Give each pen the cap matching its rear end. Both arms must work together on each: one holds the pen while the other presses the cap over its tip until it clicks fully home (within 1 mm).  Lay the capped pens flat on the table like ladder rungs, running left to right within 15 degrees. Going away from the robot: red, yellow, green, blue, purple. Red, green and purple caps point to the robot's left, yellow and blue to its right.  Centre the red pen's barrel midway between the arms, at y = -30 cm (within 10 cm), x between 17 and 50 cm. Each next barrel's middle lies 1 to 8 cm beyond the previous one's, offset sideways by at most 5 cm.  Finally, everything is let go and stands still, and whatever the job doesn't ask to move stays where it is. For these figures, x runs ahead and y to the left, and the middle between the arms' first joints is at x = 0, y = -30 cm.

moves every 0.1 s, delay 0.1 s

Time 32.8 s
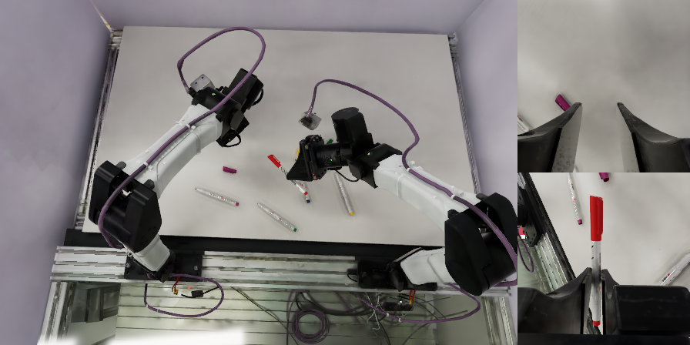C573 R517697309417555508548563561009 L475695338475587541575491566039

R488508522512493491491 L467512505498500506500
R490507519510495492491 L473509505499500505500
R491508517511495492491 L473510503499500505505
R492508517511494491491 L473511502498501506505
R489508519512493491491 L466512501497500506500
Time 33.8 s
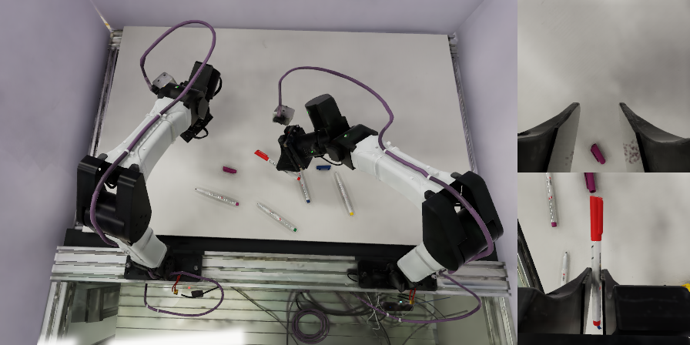C573 R508700318425566504537538585009 L448700342459585533566502575044

R483513522518484487491 L492510498498503503500
R484513521518483486492 L502509498498505502500
R485514520517482486492 L507508498498505502500
R484514519517482486492 L507507498498505501500
R485516518516483486491 L507507498498504501500
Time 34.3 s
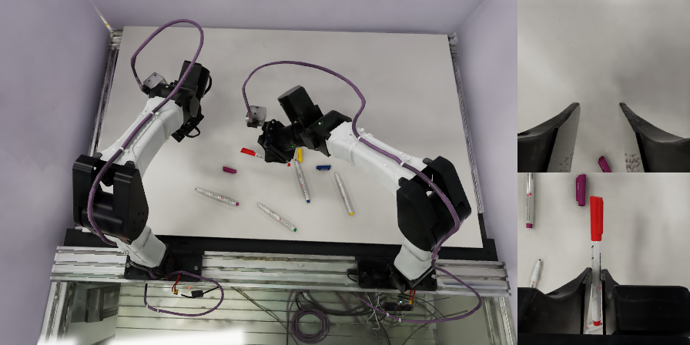C573 R501702323432573501521518596009 L444701342457584532565504576044

R487519516515483487491 L508507498498504501500
R491526513512487489491 L507507498499504501500
R495533511509491490491 L505507498499503500500
R499536510506496493491 L505505499
R499536510504499495491 L504502501
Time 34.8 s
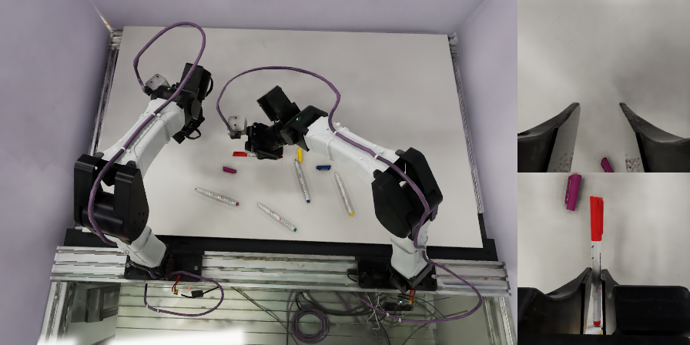C573 R496710325441581498501504600009 L444702341457584532566506574044

R498530510504500497491 L503500502
R499527509503501498491 L502500501
R500523507502502497491
R500521506502502497491
R501517506502503497491
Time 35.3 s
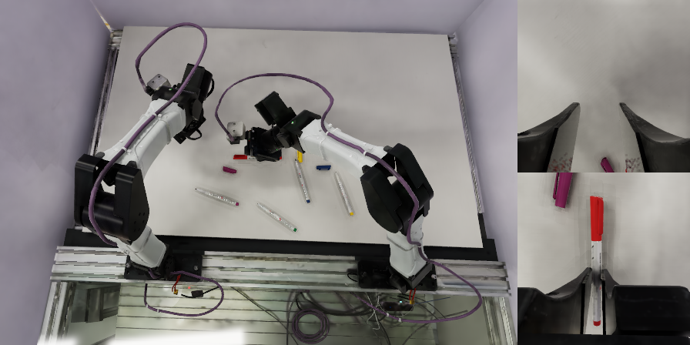C573 R496715326441581498499502600009 L445702342457584533567506574044

R501516505501502497491
R501515504501502497514
R501514504501502497513
R501514504501503497512
R501514504501503497500
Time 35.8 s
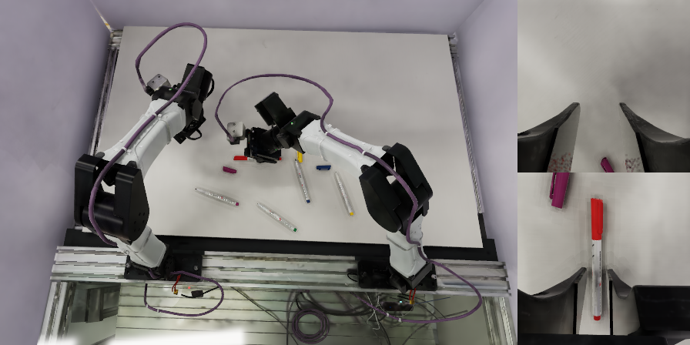C573 R495716327441581499499500600021 L445702342457584533567506574044

R502513503500503497500
R502510501
R501504500
R501501499
R502499499
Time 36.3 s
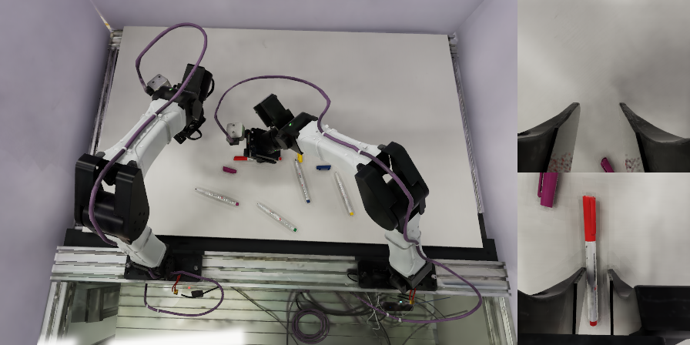C573 R496719328443582501501499600021 L445703342457584532567506574044

R502486498
R502476498
R502474498
R502467499
R500461501
